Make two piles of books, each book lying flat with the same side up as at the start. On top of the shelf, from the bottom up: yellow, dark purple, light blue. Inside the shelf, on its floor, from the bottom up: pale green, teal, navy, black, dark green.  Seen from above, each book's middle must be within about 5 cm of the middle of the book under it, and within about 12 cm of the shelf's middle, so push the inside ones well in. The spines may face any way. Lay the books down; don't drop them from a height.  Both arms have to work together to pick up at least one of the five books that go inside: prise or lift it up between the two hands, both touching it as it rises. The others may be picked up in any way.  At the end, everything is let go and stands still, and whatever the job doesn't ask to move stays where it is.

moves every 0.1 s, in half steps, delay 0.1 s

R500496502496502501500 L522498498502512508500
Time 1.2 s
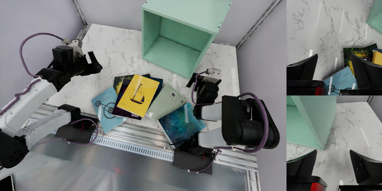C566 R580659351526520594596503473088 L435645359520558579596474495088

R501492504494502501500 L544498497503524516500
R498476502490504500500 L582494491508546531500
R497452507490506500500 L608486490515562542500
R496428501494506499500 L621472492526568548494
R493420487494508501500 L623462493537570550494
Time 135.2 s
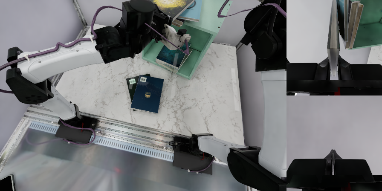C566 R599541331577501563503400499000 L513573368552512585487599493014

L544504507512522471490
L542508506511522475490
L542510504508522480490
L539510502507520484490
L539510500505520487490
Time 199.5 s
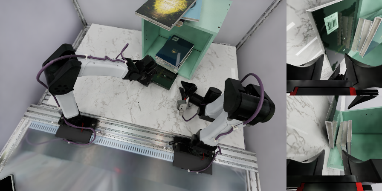C566 R551668343426523563496405530045 L514665356525580554549441564055

R457520521
R467510529503504495500
R475502536505508495500
R479498539502508498500
R481500539500510498500
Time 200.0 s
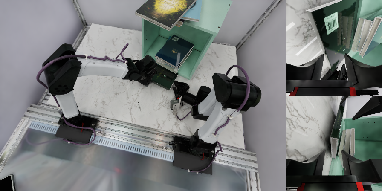C566 R542671346424524560493405529044 L514665356525580554549441564055

R481500539500510500500
R479502537498510500500
R479502535498508500500
R479502537498508500500
R484504530498508500500
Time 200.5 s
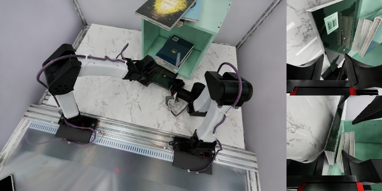C566 R536671352424524560492404528044 L514665356525580554549441564055

R489506525498508500500
R497502515498508500500
R502502512498508500500
R504502507498508500460
R504502507498508500460
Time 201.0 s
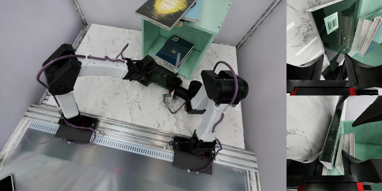C566 R534671355424524561493405529038 L514665356525580554549441564055

R502502508498506500469
R504498507500506498478 L504498499
R504498507500506498478 L504498499
R502498508500506498478
R495496497 L500494492
R491494484 L497490484
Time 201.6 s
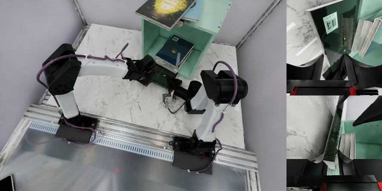C566 R534672355425524561493405529023 L513665356524580554549442564055

R487490474 L495488475
R484488462 L491486465
R481478459 L492480459
R483468457 L493478455
R481458457500494498490 L492474453
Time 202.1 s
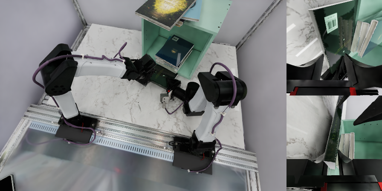C566 R532670353429525565495405531022 L511663356524580556549441564055

R475450458502490498490 L490476449
R471446459504486497490 L485474448494504501500
R467442460505482497490 L482472444491504504500
R471456459502482498484 L486470442491506504500
R472452461502480500484 L486468442489506506500
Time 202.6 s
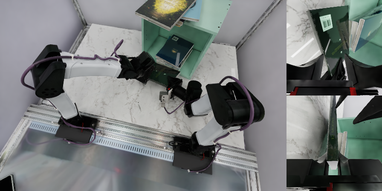C566 R532661351432527568496406533017 L511654355526577559545436563055

R470450465506480499484 L488470443489508506500
R474442473510482500490 L484490432482512514500
R480442484516486501490 L478524423477514519500
R482448491519486502490 L476546421476516523500
R484452499521488502490 L476556421476516523500
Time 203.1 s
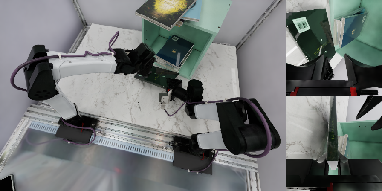C566 R530659346430533564494409540017 L512641358528571565538430560055

R486452501523488503490 L478554421476518521500
R486452501523488503490 L480552422475518519500
R486452501523488503490 L482552422475518519500
R486452501523488503490 L481552426475516519500
R488454502521490504490 L479552439477514519500
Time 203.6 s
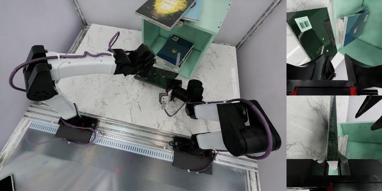C566 R530658345429532563493408539017 L512642355528572563541432561055

R491460504519492502490 L477546458481508516500
R497472505515496501490 L479534476488504513500
R501484506508500500490 L487518488493502507500
R503492505 L493508495
R503494505 L495508497
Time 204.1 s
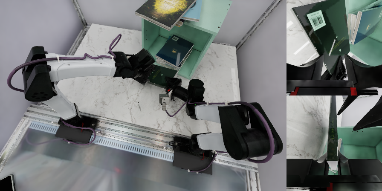C566 R528654345426527561492406532017 L510647349526579556547439564054

R505494505 L496508499
R506494507 L496508499
R503494505 L496508499
R503494505 L496508499
R503494505 L496508499
R505494505 L496508499
R503494505 L496508499
R503494505 L496508499
R503494505 L496506499
R503494505 L498508498
R503494505 L498506498
R503496505 L498506500
R501496504 L498504500
R501496504 L500504500
R501494504 L500504498
R501496504 L500504498
R500496502 L500504500
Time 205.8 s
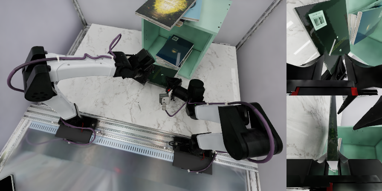C566 R528654345426527562492406532017 L509647349526579556547439564054

R498496502 L500504500
R498496502 L500504500
R498496502 L500504498
R500496502 L500504498
R500496502 L490494480
R500496502 L478484462
R498496502 L465474438
R498496502 L455462419
L466456432
R496518493492496500490 L487432478510498490500
R498524490489496498490 L500428510518500488500
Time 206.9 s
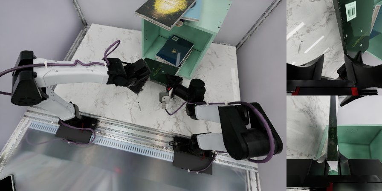C566 R528650347427522565494404526017 L502648335522584550556447564053

R496514491494492493490 L502426528528510496500
R494504491500488490490 L505414536537522501500
R495478495512484481490 L506398542546528505500
R498444498530482476490 L509386545550532504500
R506414509541488471490 L510378547552532506500
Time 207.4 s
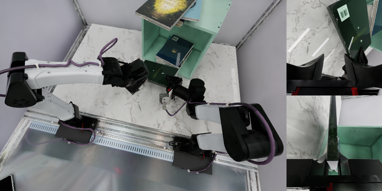C566 R529651346427526563489404526017 L498645334521582553569449552053

R513404516545496468490 L508378547553534508500
R511438512530500476490 L510394541543522501500
R521454524521512473490 L510394541543522501500
R532464538515526472490 L508392539544522503500
R530476535509524476490 L510398537538516496500
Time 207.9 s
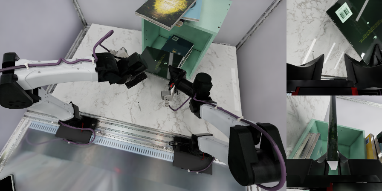C566 R530635349429519568476403503017 L497638337523576561584453527053

R536462546511532475490 L510388537542518497500
R534454548511536475490 L508384537545522499500
R531456553507540476490 L508376539548526504495
R534456554506544478490 L506370542550528506495
R533464550502544481490 L506368542553528508494
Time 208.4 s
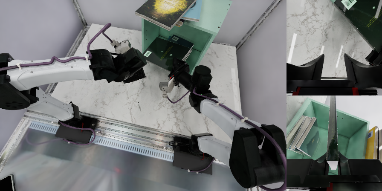C566 R536628358446523581465406503017 L495631339525570567593463505051

R530478547498544482490 L504370540553528508500
R527490541495542485490 L504368538553528508500
R524494538493540487490 L506364538553528508500
R523492532494536489490 L508360537554526505500
R520488529494534493490 L507360535554526505500
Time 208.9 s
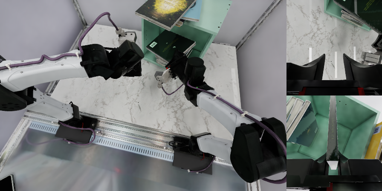C566 R538624365465527590459409511017 L492623342528563573596484477047

R519486525497532495490 L507360533554526505500
R514486520497528496490 L507356533552526506500
R512490518498526498490 L507354533552524504494
R511490516498526500490 L504352532552524504494
R509490516500526500490 L502354528554522503495
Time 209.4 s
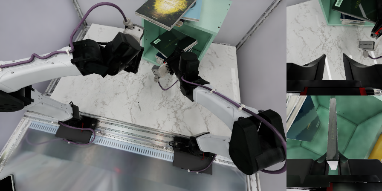C566 R539624369478530593459411519017 L490613345533554577589509455044

R509488514500526500490 L499354527554522503500
R509488514500524502490 L499352525554522503500
R509486514500526502490 L499350527552522504500
R509486513501526504490 L499350525552520504500
R507488513501526504490 L497350523552520504500
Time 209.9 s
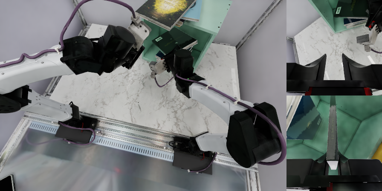C566 R539623371487531594463411524017 L489603347539546580573537443041

R506492511501526504490 L496356521549518500500
R506492511501526504490 L494358520547516499500
R508494509501528504490 L495366515541512490500
R508494509503528504490 L497376513536508485500
R507494507503528505490 L498390511528504476500
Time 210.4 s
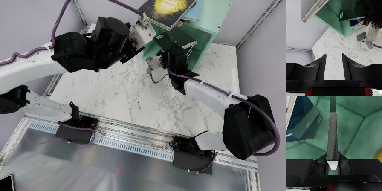C566 R538623374496531595468409528017 L488595350543540581554560442041

R507494507503528505490 L502398508521500471500
R507492507506528507490 L502404508517498466500
R507490507506530507490 L503408505515496464500
R507490507506530507490 L503408505513496463500
R507490507507530507490 L503410505513496463500
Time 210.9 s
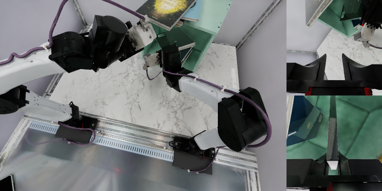C566 R537624375505530595475408531017 L488592350544538581549566443041

R507492505507530507490 L503414505513496463500
R509496502508530509490 L501434504510496469500
R509496502510530508490 L503458505506496478500
R507492503510532510490 L509482504504498489500
R507490505512532510490 L511498504
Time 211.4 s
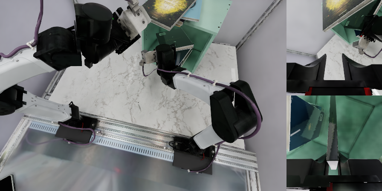C566 R536626377514529595484407532017 L487581350548526584560560447041

R507490505512532510490 L509508502
R509492502514532509490 L508512500
R510498500512532510490 L506516501
R510500500514534509490 L506516501
R509502502514536509490 L504514499
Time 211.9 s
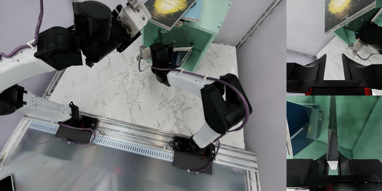C566 R535627380523526594494404528017 L488580351548524584561559448041

R509504502516538509490 L502510500
R509506502516540509490 L500508498
R511512502516540507490 L500508498
R513514502515542505490 L500508498
R514516499513538502490 L500508498
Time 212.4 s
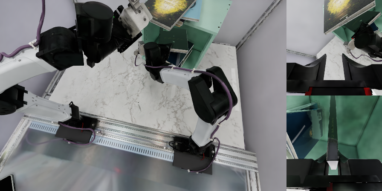C566 R534630383535521591505402521017 L488580351548525584561560448041

R516516497510536498490 L498506498
R517526494507528496490 L498504500
R515536495503524495490
R515546495501518496490
R515548495499516494490
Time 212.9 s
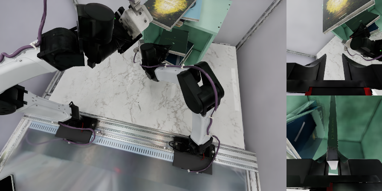C566 R534636386545517588509401514017 L488581351548525584561560448041

R517536494499514494490
R519530492499514494490
R519528492499514494490
R518526490496512493490
R520528488494512491490
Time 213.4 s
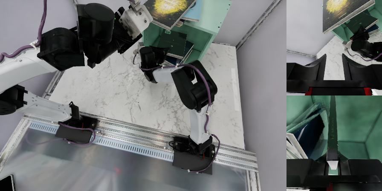C566 R533642388545516588511401512017 L488581351548526584560560448041

R522528487494512491490
R522524487494512491490
R522524487492512489490
R523526485489512488490
R523522485489512488534
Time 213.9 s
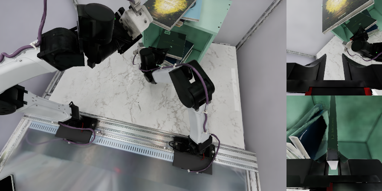C566 R533644388545515588512401510017 L488581351548526584560560447041

R523520485490512490534
R523520485489512488531
R523526485487512486500
R522526485485510487500
R518526488488508490500
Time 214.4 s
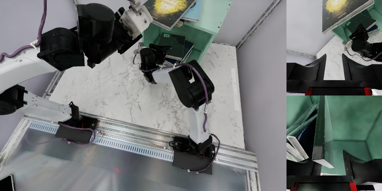C566 R534643388547513587511401509050 L488581351548526584560560447041

R513524491488504492500
R507520493481502498500
R501516494476500501500
R497510496473498506500
R494490501474498513500
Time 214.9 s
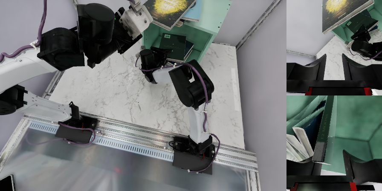C566 R537648386552520583507402520051 L488581351548526584560560447041

R488478500477496517500
R489480494475494519500
R487478488474494522500
R485478487474494522500
R485478489481494518500
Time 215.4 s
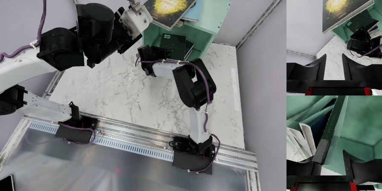C566 R537650386552535578510407535051 L488581351548526584560560447041

R486478491489494517500
R488476490497496515500
R487476495499496515500
R485476497501496514500
R485474497502494512500
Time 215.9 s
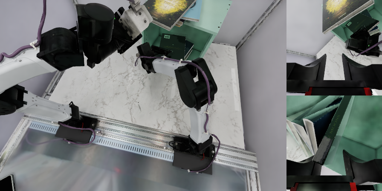C566 R537650384551542575513410542050 L488581351548526584560560447041

R485476499504494511500
R488476502506496509500
R495482503505498505500
R496490503
R498496502
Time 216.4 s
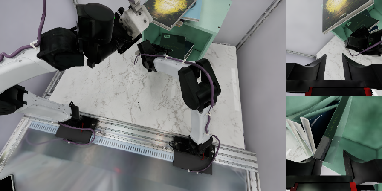C566 R536647384547545576517411542051 L488581351548526584560560447041

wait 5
R498498498494500501500
R496500493485500505500
R496502489477500507500
R494510483471500510500
R496530470465500509500
R498544462463500508500
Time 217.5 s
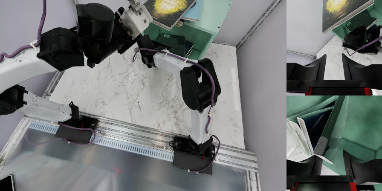C566 R534644385545551574520414547051 L488581351548526584560560447041

R500552459466500505500
R500544461474500501500
R499532465480502500500
R496520470485502499500
R494510471489500498500
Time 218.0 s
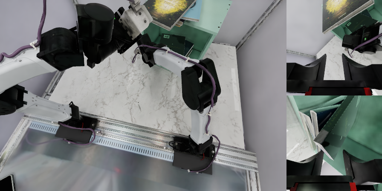C566 R534647380543561567524421556051 L488581351548526584560560447041

R492504473491500498500
R492498473494500499500
R499500476493500497500
R502506479493500497500
R502512481491500496500
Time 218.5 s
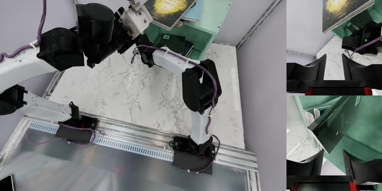C566 R533645378542561567524421557051 L488581351548526584560560447041

R504518481491502494500
R504520481489502494500
R505520483489502494500
R503518485491500494500
R502516489493500495500
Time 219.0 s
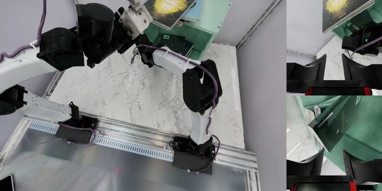C566 R533645377542562566524422558051 L488581351548526584560560447041

R501514494
R502512498
R502512500
R502510500
R502510500
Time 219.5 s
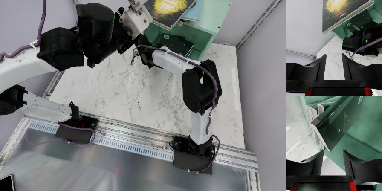C566 R533645376543563565524423559051 L488581351548526584560560447041

R502510500
R502510502
R502510502
R502508500
R502506500
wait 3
R499500496503502516500
R494498493504502530500
R514500467507510556500
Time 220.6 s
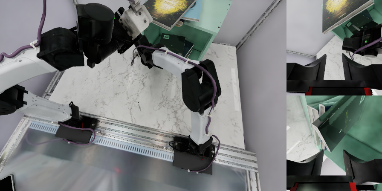C566 R533647375543563564524423560051 L488581351548526584560560447041

R527492441510518580500
R569460417515532583500 L508498498507502507500
R594430411520542578500 L518496498515506513500
R607412413517544554500 L535494499532512528500
R614414407506542531500 L551488500549518541500
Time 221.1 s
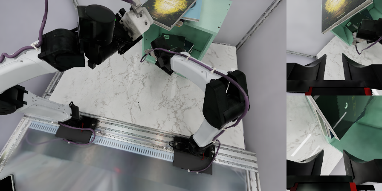C566 R546645362531573561557434549051 L489582350549525584558563448041

R605426407489534508500 L564482501561522551500
R599438404478528492500 L570476502569522555500
R584444411472522485500 L570470502573520557500
R574436424474518481500 L569466500576518554500
R569432431477516478500 L557466500571514549500
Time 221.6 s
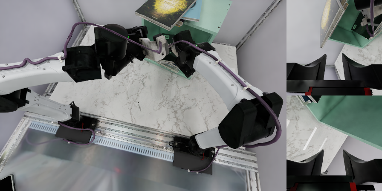C566 R565634348542576549567437540051 L500583349555515582527590466041

R566432433477516476500 L547466503564512542500
R576428421472518471500 L531468504552508532500
R584420413466522466500 L521470504541506522500
R603406393470532463500 L516476501528504515500
R616396378474540461500 L515484501518504509500
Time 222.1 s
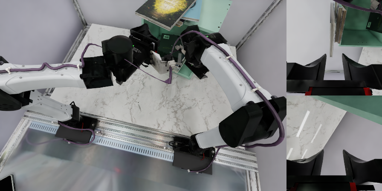C566 R577623337558574533561433543051 L506581350558504581503600493041

R613400373490546469500 L514488499511504504500
R605398374505546476500 L514494499507504503500
R578410394518538486500 L514498499505504503500
R556422415522528489500 L514500499505504503500
R532448446515516495500 L512500500
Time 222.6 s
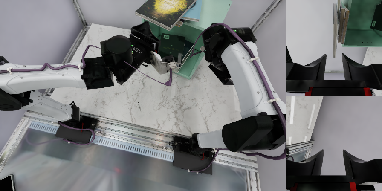C566 R596610319575566512560426530051 L506579350559501581501600498041

R516468468507508496500 L508500498
R509480482504506497500 L504498499
R505482485
R505482485
R505482485
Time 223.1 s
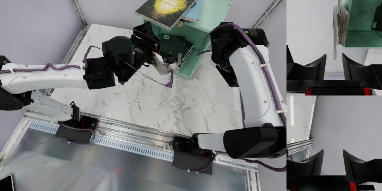C566 R599607316576564511560424525051 L508579350560500580500600500041

R503482487
R504486491
R503490493
R501496496
hold
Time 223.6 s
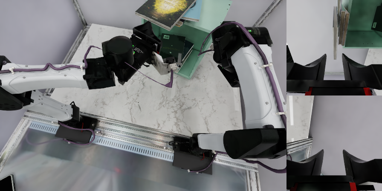C566 R599605314577563511560423523051 L508579350560500580500600500041

hold
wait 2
L511502514
L520502529
L530500539
L530486547
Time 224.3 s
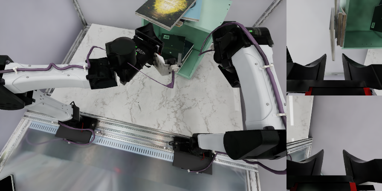C566 R599605314577563511560423523051 L510582351560502580497600499041

L525470544502498491500
L523464540502500489500
L522466538502500489500
L522470538502500491500
L522470538502500491500
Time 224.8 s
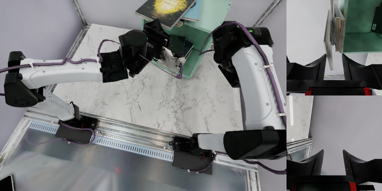C566 R599605314577563511560423523051 L516583359559503580496600499041

L522470538502502491500
L517470533502502491500
L512470526502500491500
L505470515502500491500
L500470508502500491500
